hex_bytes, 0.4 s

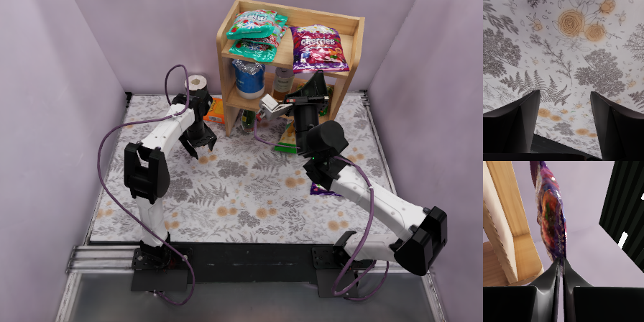R 178 459 517, -4 -38 92, 0 -93 -38, 1. L -158 831 537, -11 99 12, 79 1 61, 58. Camera 951, -1 86 51, 100 2 0

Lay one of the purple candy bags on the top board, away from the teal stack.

84273599295667B76BFFF8008008008008008005D2
